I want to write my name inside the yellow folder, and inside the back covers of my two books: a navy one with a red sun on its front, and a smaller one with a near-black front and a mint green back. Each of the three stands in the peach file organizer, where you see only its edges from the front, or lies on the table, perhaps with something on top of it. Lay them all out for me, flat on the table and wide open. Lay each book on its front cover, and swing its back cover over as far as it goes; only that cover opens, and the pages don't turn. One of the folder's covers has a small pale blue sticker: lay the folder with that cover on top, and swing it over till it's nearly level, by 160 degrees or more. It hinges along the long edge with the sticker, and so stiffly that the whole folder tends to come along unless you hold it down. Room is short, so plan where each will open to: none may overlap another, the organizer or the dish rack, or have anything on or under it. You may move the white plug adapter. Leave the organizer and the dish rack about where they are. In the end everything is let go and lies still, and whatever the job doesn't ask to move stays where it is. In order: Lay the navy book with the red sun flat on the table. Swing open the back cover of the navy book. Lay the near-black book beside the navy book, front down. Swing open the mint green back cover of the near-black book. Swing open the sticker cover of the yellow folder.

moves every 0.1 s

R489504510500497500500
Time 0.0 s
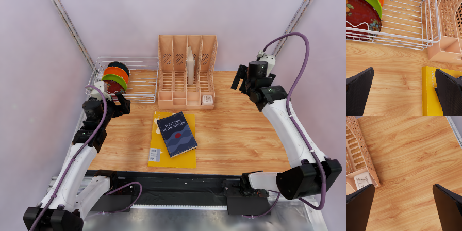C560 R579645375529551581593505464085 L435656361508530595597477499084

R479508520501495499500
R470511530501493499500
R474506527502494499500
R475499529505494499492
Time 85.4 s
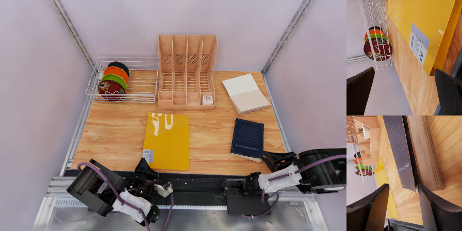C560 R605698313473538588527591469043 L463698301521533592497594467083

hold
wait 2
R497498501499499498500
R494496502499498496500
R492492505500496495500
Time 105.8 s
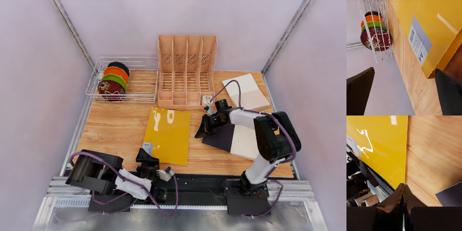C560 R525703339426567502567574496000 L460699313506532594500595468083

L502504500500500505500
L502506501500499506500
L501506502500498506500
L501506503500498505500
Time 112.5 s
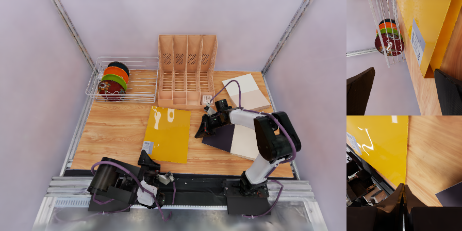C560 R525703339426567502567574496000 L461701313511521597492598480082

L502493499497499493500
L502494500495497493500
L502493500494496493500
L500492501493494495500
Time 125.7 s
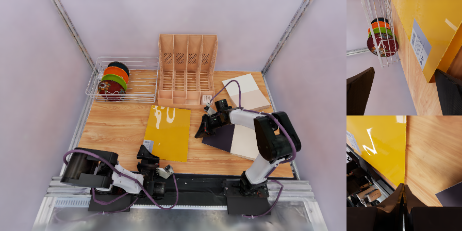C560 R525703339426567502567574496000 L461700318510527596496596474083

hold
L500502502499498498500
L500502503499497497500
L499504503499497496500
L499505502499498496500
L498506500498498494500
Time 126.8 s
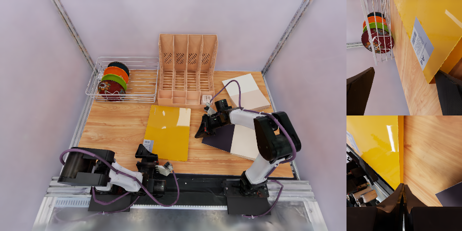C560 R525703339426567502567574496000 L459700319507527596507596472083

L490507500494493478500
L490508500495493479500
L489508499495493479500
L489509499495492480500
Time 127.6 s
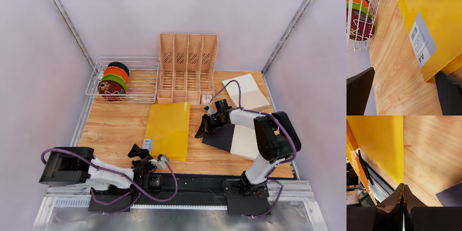C560 R525703339426567502567574496000 L456700320505531595544585470083

L486511498496492482500
L486511498496492482500
L485511498496491482500
L485511498495491483500
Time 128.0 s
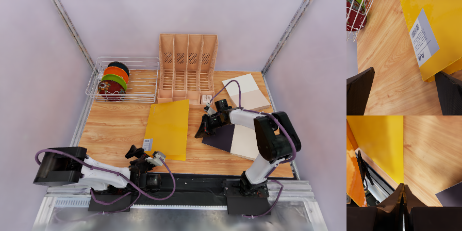C560 R525703339426567502567574496000 L454701320504532595560575472083

L487511498496493488500
L488510498497496493500
L490509498498498497500
L490509499
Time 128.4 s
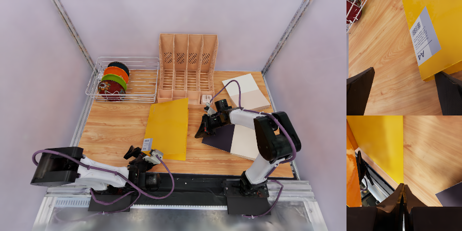C560 R525703339426567502567574496000 L454701319503533594567570474083

L490508499
L490508499
L491508499
L492508499498499502500
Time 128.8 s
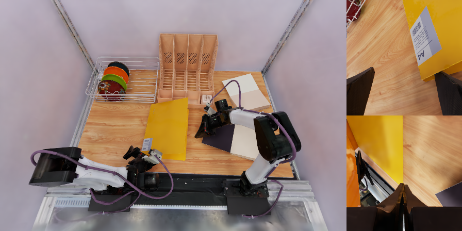C560 R525703339426567502567574496000 L453701319503533594569568474083

L492508499498500503500
L492508499498500503500
L493507495497501503500
L494507491496502503500
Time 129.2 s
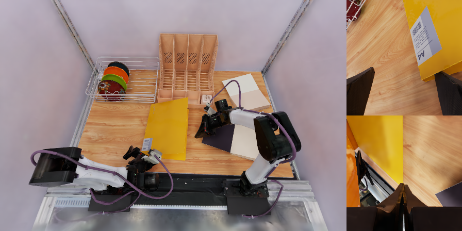C560 R525703339426567502567574496000 L453701319503532595570567475083

L495507487496503503500
L496507485495505505500
L498506484494506506500
L499506483493505504500
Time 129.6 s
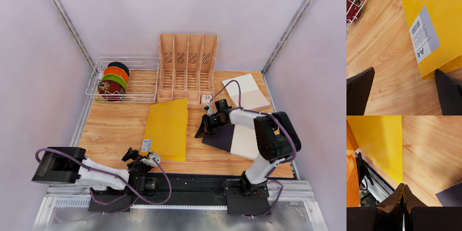C560 R525703339426567502567574496000 L453702317506533594568567472083

L500506483493505504500
L502503484495504503500
L505497486498504501500
L506496487499504500500
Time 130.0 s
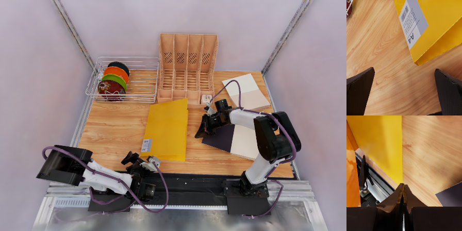C560 R525703339426567502567574496000 L452704312509538592565568465082

L505496489499504500500
L505496490499503499500
L505496490499504499500
L506496490500504500500
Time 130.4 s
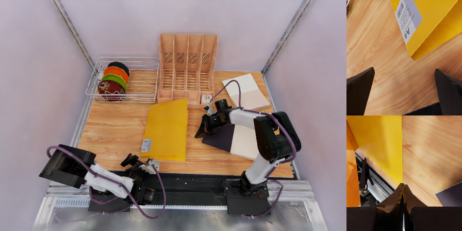C560 R525703339426567502567574496000 L452704310512539591564567463082

L506496493500503500500
L506495495
L505496497
L506495497
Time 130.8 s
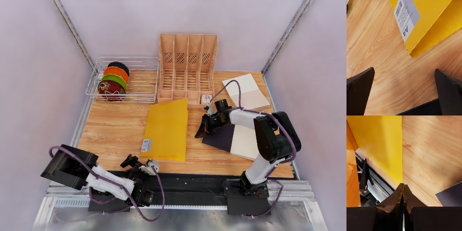C560 R525703339426567502567574496000 L452704309512540591565567463082

L506495497
L506495497
L505496498
L503496500
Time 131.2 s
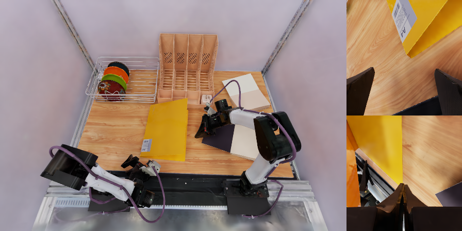C560 R525703339426567502567574496000 L453704308513540591564566461082

L501497501
L501498501
L502498501
L502498501
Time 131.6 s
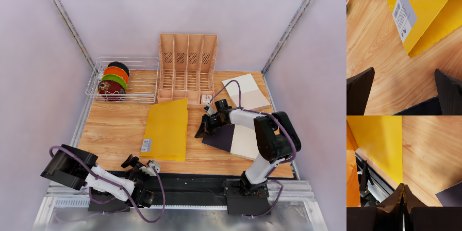C560 R525703339426567502567574496000 L453704308513540591564567461082

L501499501
L501499501
hold
hold
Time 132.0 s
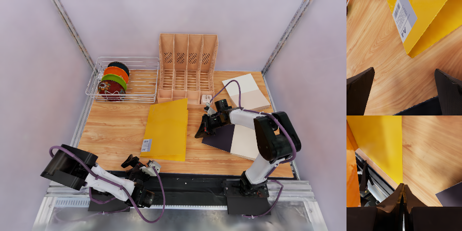C560 R525703339426567502567574496000 L453704308513540591563567461082

hold
hold
R500488501500500500514 L505490499
R500475502500500500512 L508482498
R498462503501500500523 L515476495501501500500
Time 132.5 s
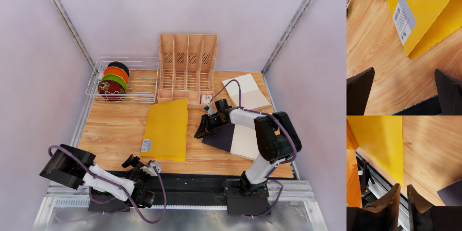C560 R525701339426568501568574495013 L456701307514540590565566461082

R497452505502500501512 L517475494
R494453504502502508519 L523481492502502505500
R492460500500503515511 L528487490503503507500
R488466498498504521518 L533492489503504508500
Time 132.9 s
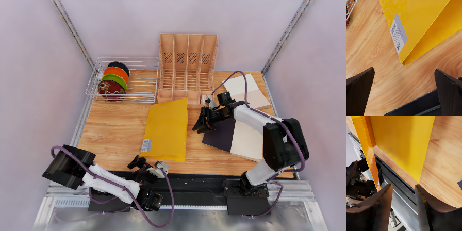C560 R522688341422562505562578497035 L465695304515540590564566460082

R485467498499504526511 L536495488503505508500
R489474501499503521508 L535495488502505506500
R493480503501501515500 L532496489502504505500
R496484505502500509500 L527498490502504504500
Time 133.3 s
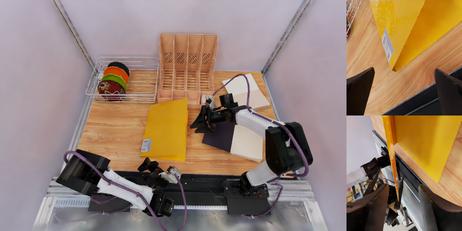C560 R519683341413549507549587494044 L476694301517540590559569459082

R498490503502500506500 L517499494501503503500
R500493502501500504500 L513500495501503503500
R500494501501500503500 L512500496501502503500
R501496500 L515500495
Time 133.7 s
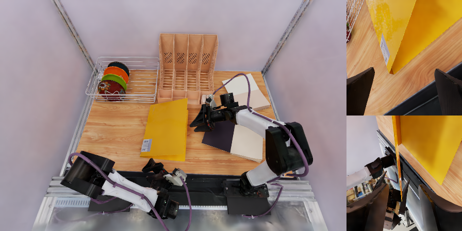C560 R519681342412546507546589494044 L480693299518540590556571458082

R501497499 L514501495
L512501496501502502500
L510501496
L510501496
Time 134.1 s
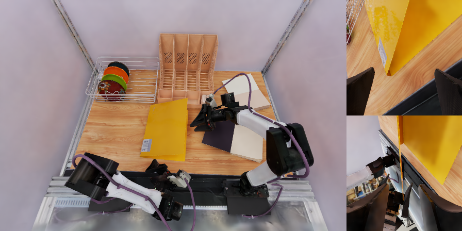C560 R519680341411545507545589495044 L483693298518540590555571457082

L511502496
L508502497
L505502498
L503502498
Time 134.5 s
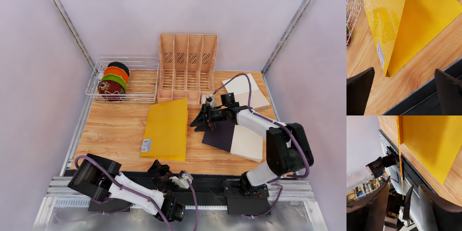C560 R519681341411545507545589495044 L485693298518540590555572457082

L502502499
L502502499
L502502499
L502501499
L502501499
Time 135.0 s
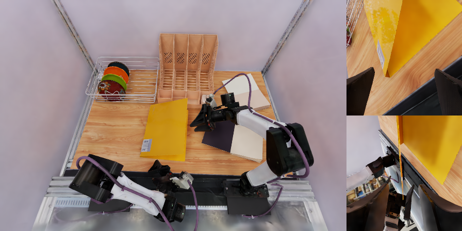C560 R519681341411545507545589495044 L485693297518539590554573457082

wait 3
R490505501
R480509502
R473512504
R471514506
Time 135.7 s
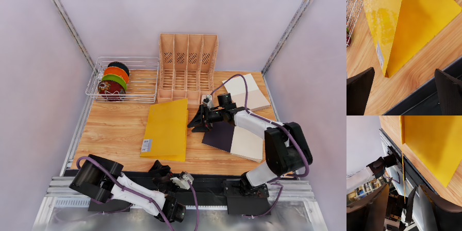C560 R515681340411544506544590495044 L485693297519539590554572457083

R475515509
R484512510501503499500
R486510509502503499495
R487509508502502499495
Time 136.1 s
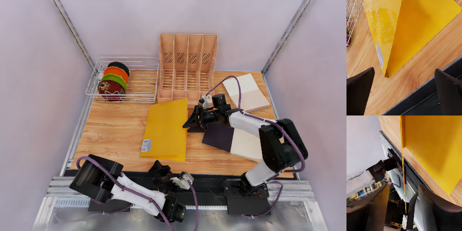C560 R510683341411544506544590494042 L485693297519539590554572457083

R486510507
R486511506
R487510507
R487509507
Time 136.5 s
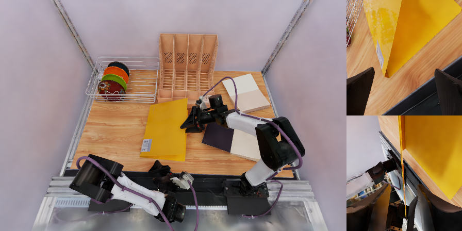C560 R507685341411544506544590494040 L485693297519539590554572457083

R488508507
R490507507
R493506507
R494505507502502499460
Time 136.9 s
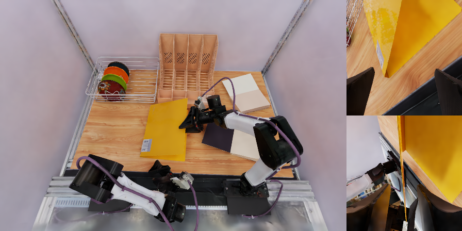C560 R506686342411544506544590494033 L485693297519539590554572457083

R495504506502502499460
R495505506502501499475
R496506505
R497506504
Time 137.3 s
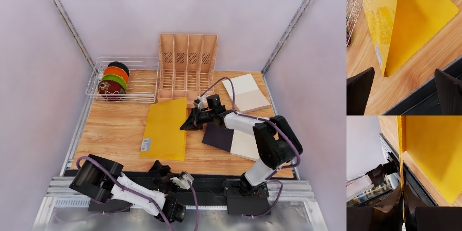C560 R505686343410543507543590496002 L485693297519539590554572457083

R498506503
R499505502
R500504501
R500503501
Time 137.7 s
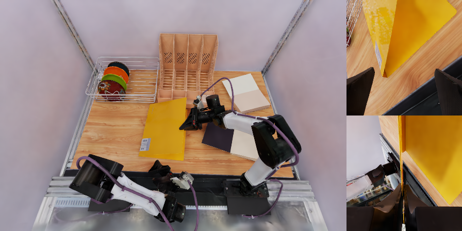C560 R504686343410543507543590496002 L485693297519539590554572457083

R501503501
R501503501
R502503500
R502503500
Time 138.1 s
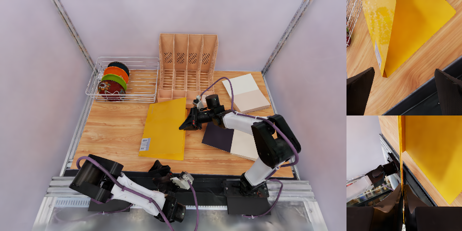C560 R504686343410543507543590496002 L485693297519539590554572457083

R502503500
R502503500
R502503500
R502503500
R502503500
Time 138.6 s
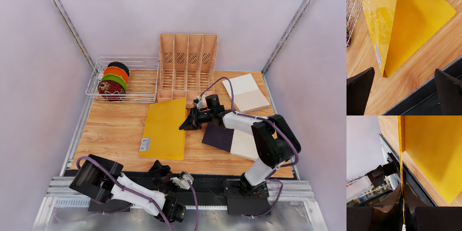C560 R504686343410544507544590496002 L485693297519539590554572457083

R501503500
R501502500
hold
R501502500
R501501494499499499498
R500501487499498500498
R500501487
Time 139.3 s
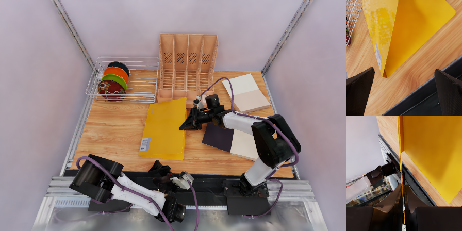C560 R504687343411545507545589495002 L485693297519539590554572457083

R500500483500496500498
R500500479499495500498
R500499477499494501498
R500499478500494501498
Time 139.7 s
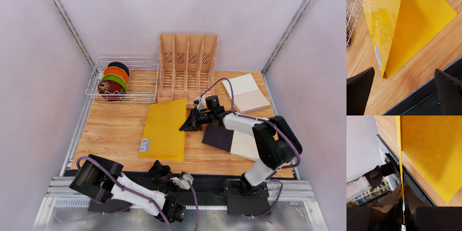C560 R504687342411546508546589496003 L485693297519539590554572457083

R499499477499494502498
R499499477499493502498
R499498475499493502498
R499498475499492502498
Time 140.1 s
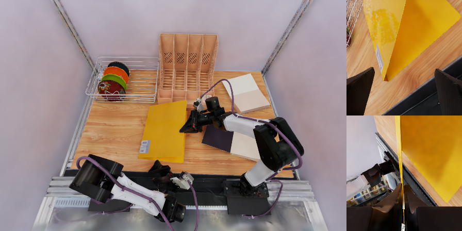C560 R504687339412546507546589496003 L485693297519539590554572457083

R499498476499492502498
R499498479500493502498
R499498481500493503498
R499498481500493503533
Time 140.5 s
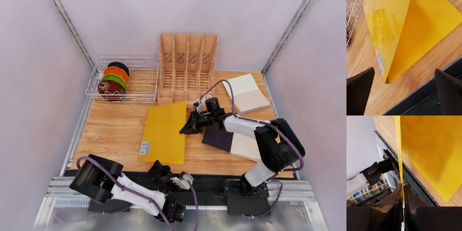C560 R505688338412548506547588496005 L485693297519539590554572457083

R499498483500493503533
R498494484500493504526
R495485494504494507500
R494482499505495508500
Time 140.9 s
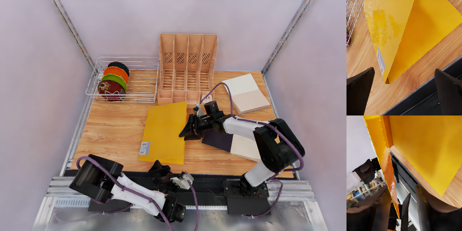C560 R506691333414551502551586493035 L485693297519539590554572457083

R494482500505496508500
R495484500504497507500
R496488501503498505500
R498493501502499503500
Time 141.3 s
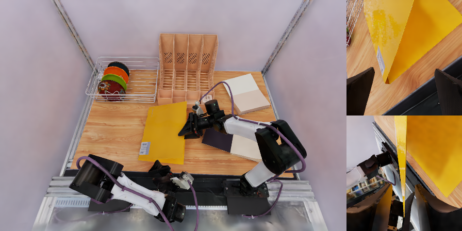C560 R504687333411546501546589498035 L485693297519539590554572457083

R499498500
hold
hold
hold
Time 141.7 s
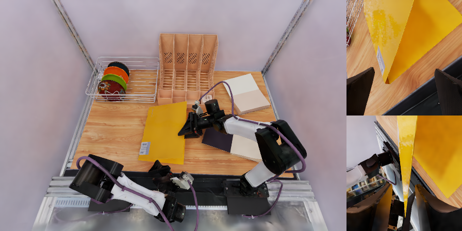C560 R504687333411545501545589499035 L485693297519539590554572457083

hold
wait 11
R496504501500503503492
R492506501500505506492
R487507501500507510485
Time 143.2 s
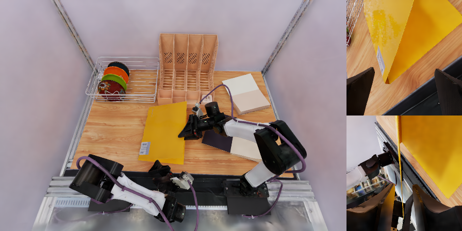C560 R504689332410543502543590496026 L485693297519539590554572457083

R484504505502508512490
R486500510503507510476
R490498512503505507482
R494495512504504505490
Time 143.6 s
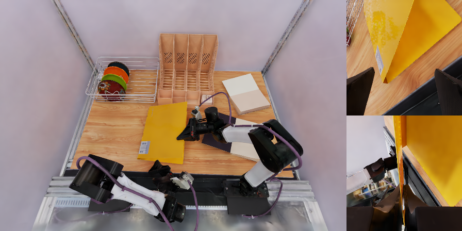C560 R501690331407536507536593495002 L485693297519539590554572457083

R496498509502503503500
R497500507
R497500506
R499499501502498502499
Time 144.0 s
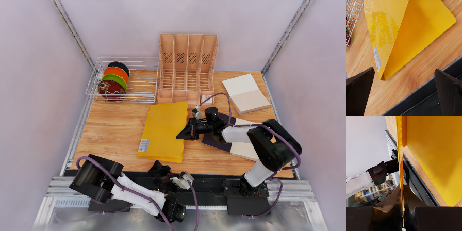C560 R500690333407535509535594494002 L485693297519539590554572457083

R501497495501496501498
R503496491501495501499
R504496488501494501499
R505496486501493501498
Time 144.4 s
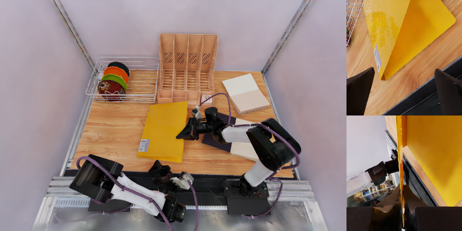C560 R500690333407535509535594495002 L485693297519539590554572457083

R505496484500492501499
R506496482500491501499
R506496481500491501499
R505496483499492501499
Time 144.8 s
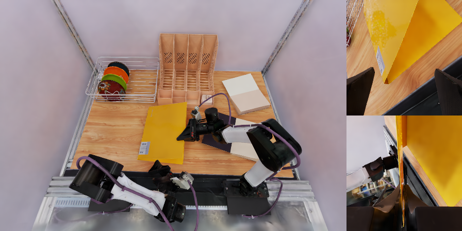C560 R501691330407535506535594497002 L485693297519539590554572457083

R504495486499494501499
R503495488499495501519
R503495489499495501519
R503495490499495501516
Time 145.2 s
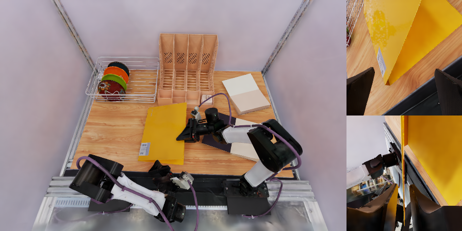C560 R501690329406535504535594498019 L485693297519539590554572457083

R504497491499496501500
R503498493
R502500495
R502502497
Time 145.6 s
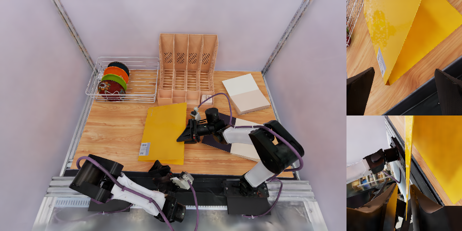C560 R501689327406534500534594499020 L485693297519539590554572457083

R502502499
hold
hold
R500500502
